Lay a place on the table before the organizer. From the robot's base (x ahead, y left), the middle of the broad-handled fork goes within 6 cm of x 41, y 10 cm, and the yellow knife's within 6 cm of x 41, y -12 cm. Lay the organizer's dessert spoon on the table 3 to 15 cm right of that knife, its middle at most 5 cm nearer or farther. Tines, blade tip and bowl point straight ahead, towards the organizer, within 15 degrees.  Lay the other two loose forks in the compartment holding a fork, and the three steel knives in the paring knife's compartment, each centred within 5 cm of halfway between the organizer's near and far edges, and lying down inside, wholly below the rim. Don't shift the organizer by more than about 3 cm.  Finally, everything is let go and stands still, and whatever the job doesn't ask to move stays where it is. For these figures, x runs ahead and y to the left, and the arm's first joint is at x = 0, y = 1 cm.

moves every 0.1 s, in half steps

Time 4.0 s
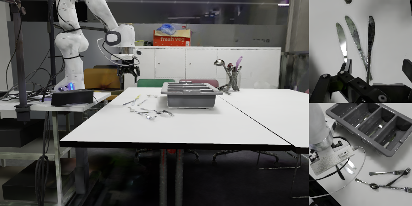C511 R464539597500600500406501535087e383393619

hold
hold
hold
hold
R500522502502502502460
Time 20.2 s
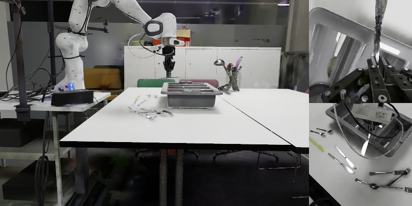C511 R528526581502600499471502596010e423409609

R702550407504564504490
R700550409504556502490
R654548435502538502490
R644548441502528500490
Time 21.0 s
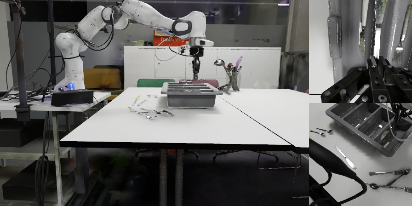C511 R562527564499600499504501600010e448443600

R563546479
R549546486
R538542495502502494490e519596487
R526540500e511566491
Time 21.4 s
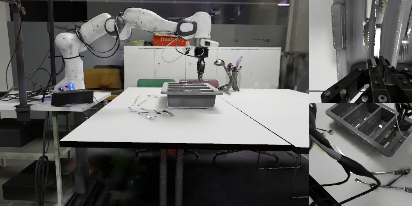C511 R567529561499600498504502600010e452457598

R516536503
R512534505
R510532503
R510526503
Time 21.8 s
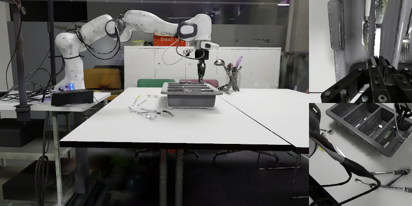C511 R568532561500600499505501600010e453460597

R510514501
R508504501
R504496500
R500494502
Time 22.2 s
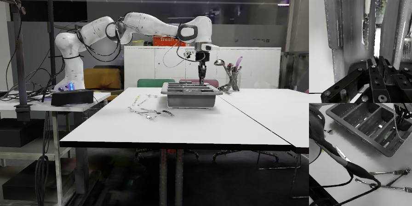C511 R569534561501600500505500600010e453463597

R498494502
R496496502
R496498500
R496498500
R496498500
R496498500
R496498500
R496498500
R496498500
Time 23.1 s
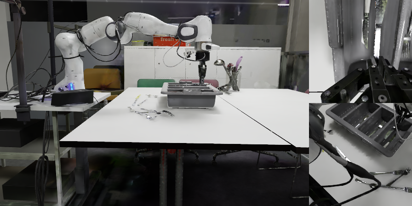C511 R569533561501600500505500600010e453463597

R496500500
hold
hold
hold
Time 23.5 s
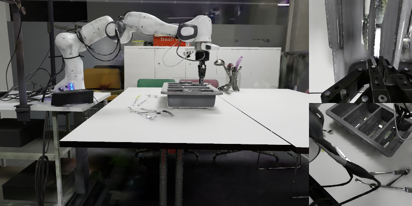C511 R569533561500600500505500600010e453462597

hold
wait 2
R502520496e502522496
R501540490e504530494
R501576486e503548492
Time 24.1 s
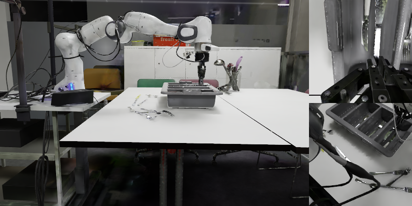C511 R568535561500600500505500600010e453463597

R503608482e505572490
R507618483e505588490
R509616485e503604490
R511592487e501602490
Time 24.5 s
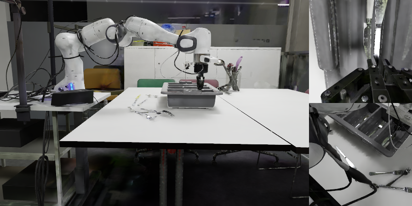C511 R566551560498600501507499600010e454468596

R515566489498496496490e499598490
R520534493496494494490e499582492
R524516498496492494490
R520508505496492496490
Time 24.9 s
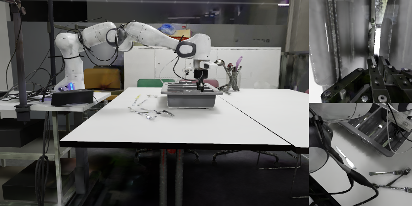C511 R567556559500600501508499600010e454473596

R516506505496492498490
R510506503496492498490
R506508502498494500490
R510506501498494498490
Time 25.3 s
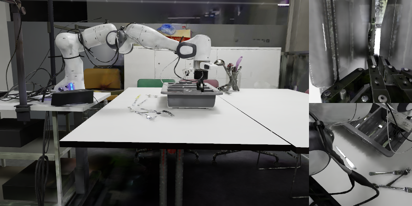C511 R566558559498600501507499600010e454477595

R516496503498494496490
R518484499498496494490e498512496
R518484499498498494490e500502498
R518484499498498494490
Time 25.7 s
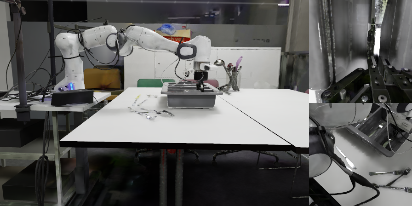C511 R566559559498600500505500600010e454480595

R516484499
R516484501
R514486499
R510488497
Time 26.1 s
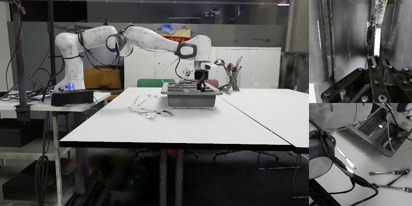C511 R568558560500600500504500600010e454481595

R506492496
R502496496
hold
hold
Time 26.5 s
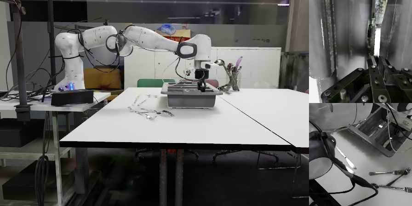C511 R569557559501600500504500600010e453481595

hold
hold
R498500500500500500514
R498500500500500500513
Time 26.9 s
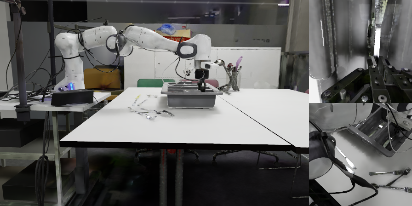C511 R569557559501600500505500600014e453481595

R498500500500500500513
R498500500500500502505
hold
hold
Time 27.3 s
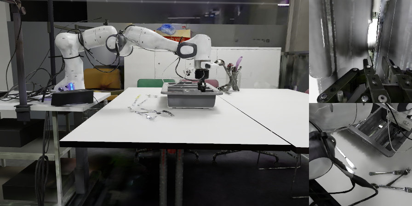C511 R569557559501600500505500600023e453481595

hold
hold
hold
hold
hold
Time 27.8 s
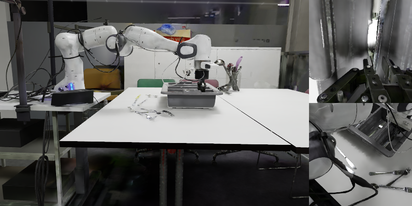C511 R569557559501600500505500600023e454480595

R498474502
R500450502
R496404502
R490368505
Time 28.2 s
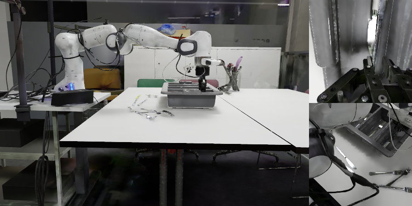C511 R570550559502600499505501600023e454476595

R469372514502506504500e488316523
R453400519502508506500e480304530
R424414532503516508500e461274543
R385452547503530510500
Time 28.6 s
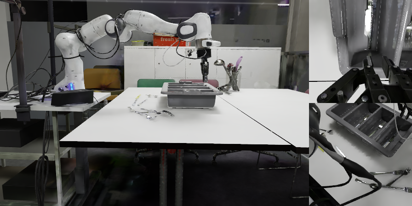C511 R575524559512599497508502600023e452456598

R351514549507532520500
R286592564512546531500
R283656550515542537500
R248682563517558537500e414354552
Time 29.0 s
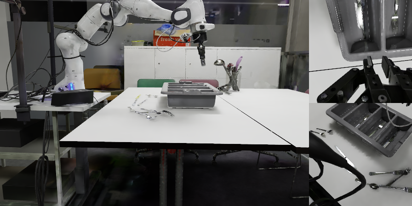C511 R570509565516598494523502597023e444433604

R217678577519574535500
R192666591520590533500
R169654603522602530500
R149648612522612530500e344356558
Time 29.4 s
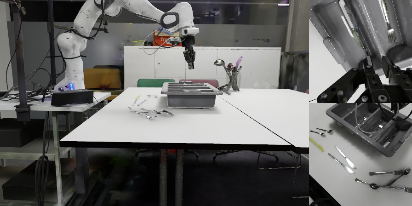C511 R553513572515599494553498585023e433418611

R136644617524620528500e331366549
R130642620524620528500e320378535
R128638620522616526500e313394518
R133640615520606527500
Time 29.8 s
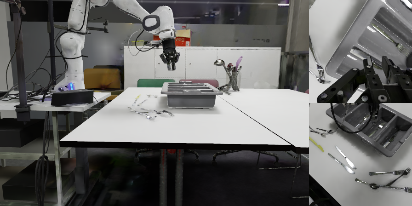C511 R525517585512599496589491545023e413403616

R147640610516592527500
R190636595514572523500
R251610578507558516500
R349558551504540502500
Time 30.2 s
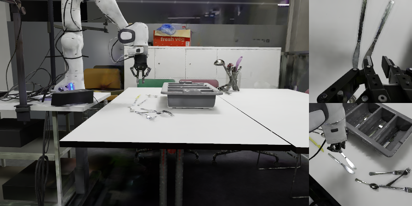C511 R479538599497600499599503511023e394395616

R428516529502526494500
R485488509499516492500
R516478495499510492500
R531474488497506492500
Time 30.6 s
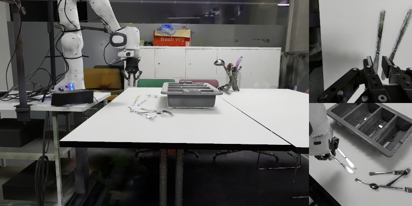C511 R469541604497600501600503504023e388394615

R537476485497506492500
R539478483498506494500
R537480483498506494500
R535482483498504494500
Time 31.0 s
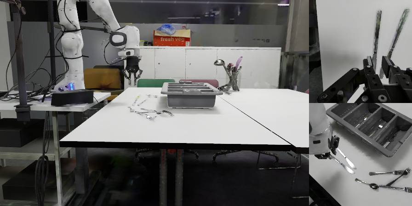C511 R471539604500600500600500502023e387394615

R529486486
R517492487
R507498489
R499504492
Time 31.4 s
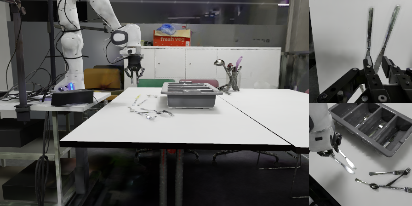C511 R474537602502600500600498501023e387394615

R496506496
R496506498
R496506500
R498504500
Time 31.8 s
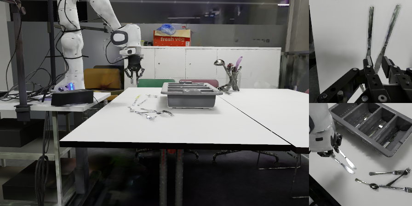C511 R474538602501600499600499501023e388394615

R498504500
hold
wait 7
R500520500
R500540498
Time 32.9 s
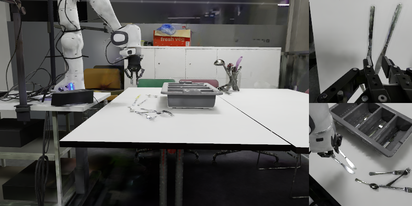C511 R473539601501600499600499501023e390394615

R502578496
R506610494
R506624496
R504628498
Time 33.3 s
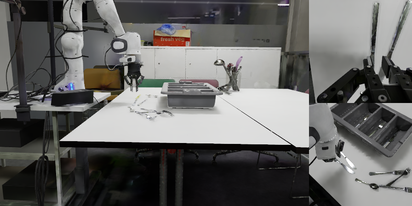C511 R473551601500600500600500501023e401397617

R508606497
R512582497
R512556493
R511538491
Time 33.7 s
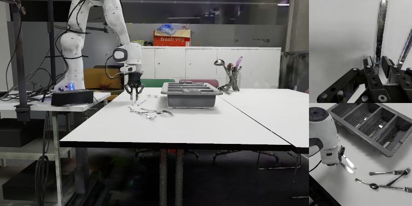C511 R473564602499600499600501502023e415403620

R509524491
R507516491
R506510494
R506506494
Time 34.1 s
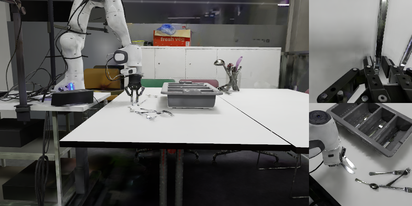C511 R473566601499600500600501502023e419405619

R506502496
R504502496
R504500496
R504502494
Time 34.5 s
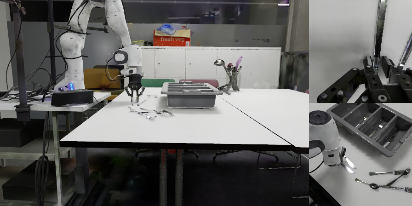C511 R474566601500600500600500502023e419405619

R502502494
R498502496
hold
hold
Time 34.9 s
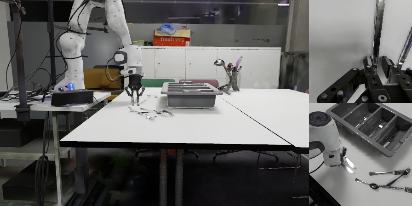C511 R474566600501600500600499501023e419406619

R496500500
R496500500
R496500500
R496500500
R496500500500500502477
R496498500500500502477
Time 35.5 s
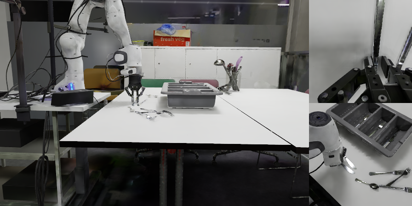C511 R474566600501600500600499501016e419406619

R496498500500500502480
R496498500500500502489
R496498500500500502490
R496498500500500502490
R496484500500500502490
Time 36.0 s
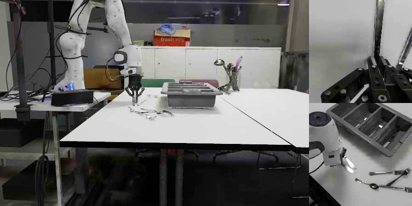C511 R474566600501600500600499501010e419405619

R496468500
R508436497500494502490
R522406496502490500490
R551370486504472500490
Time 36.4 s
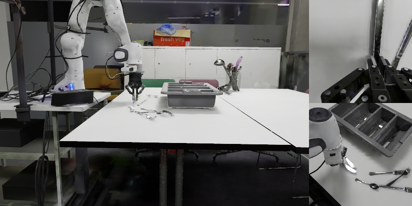C511 R475561598500600498600501507010e415403619

R576344476504456498490
R603340460504434498490
R619344449502420498490
R634374436500408500490
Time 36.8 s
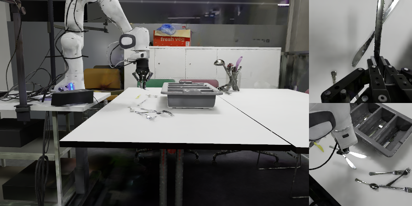C511 R489540593502600500593498537010e404398616

R647402425498400502490
R658442416496396504490
R670476411496394504490
R682506414498396506490
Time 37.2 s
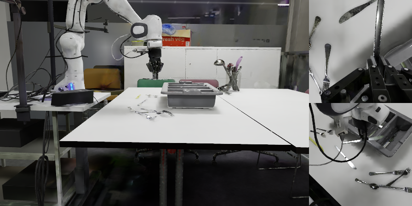C511 R508528581503600499562499579010e411402614

R688524418500398506490
R693530422500408506490
R695530423502416504490
R681524430502436504490
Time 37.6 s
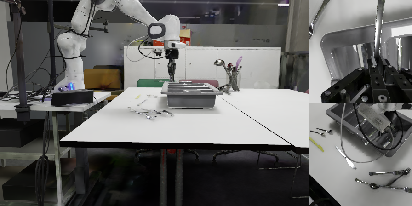C511 R531531569501600498521502598010e430414610

R670520437504454502490
R639516454504472502490
R614512468506484500490
R579508484506492500490
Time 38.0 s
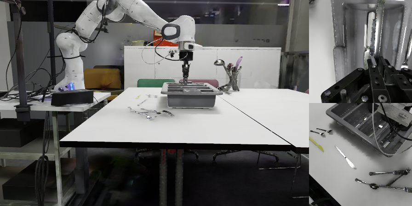C511 R548533561500600497506503600010e441429604

R554502496506496500490
R536498503506498500490
R527496510506498498490
R521494510506498498490
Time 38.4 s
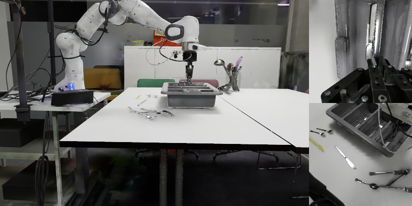C511 R552534560500600498505502600010e444433603

R517496511506498498490
R513498509
R508500505
R504502502
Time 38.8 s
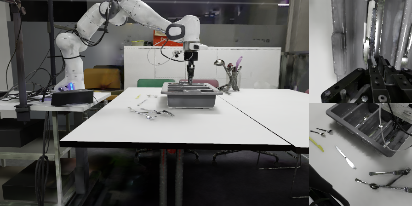C511 R553533561501600500505500600010e445434602

hold
hold
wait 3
R498518500
R498538498
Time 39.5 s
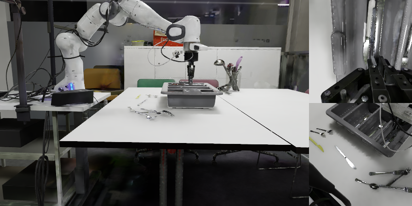C511 R554534561500600500504500600010e445436602

R498576498
R500606496
R504614494
R506610494
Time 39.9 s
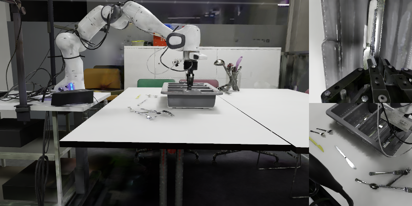C511 R552547561498600501504499600010e448440601

R508584493
R510558495
R512528495
R514508495
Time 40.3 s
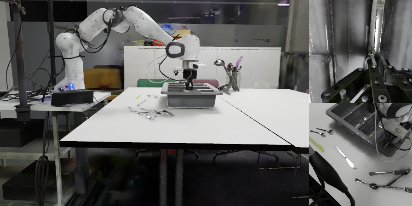C511 R552557561498600501505499600010e450445601

R514500495
R512498495
R510500495
R508502495
